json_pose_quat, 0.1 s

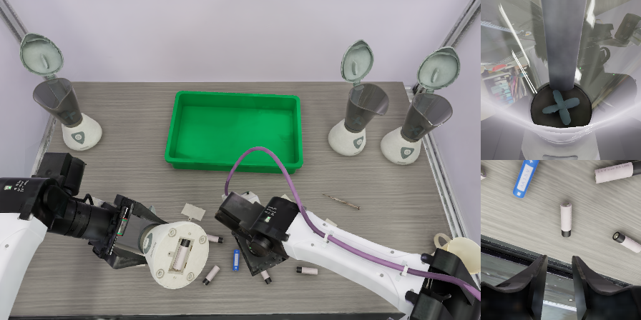R 174 -47 91, 13 7 -99, 44 -90 -1, 27. L 182 154 245, 1 -73 -68, 89 -30 33, 61. Camera -3 7 850, 50 -1 -86, -1 -100 1
{"right": {"position": [0.174, -0.047, 0.091], "rotation": [0.020, -0.972, -0.224, -0.073], "gripper": 0.027}, "left": {"position": [0.182, 0.154, 0.245], "rotation": [0.341, 0.781, 0.481, -0.206], "gripper": 0.061}}

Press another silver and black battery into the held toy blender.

{"right": {"position": [0.168, -0.055, 0.074], "rotation": [0.011, -0.970, -0.237, -0.050], "gripper": 0.028}, "left": {"gripper": 0.021}}
